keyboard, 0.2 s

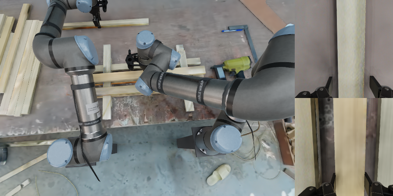R -16 818 409, 0 100 0, -8 0 100, 51. L -354 875 839, 0 100 0, 6 0 -100, 69. Camera 895, -1 95 30, 100 1 0

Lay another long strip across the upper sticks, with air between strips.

R> f2 x35 L> x22
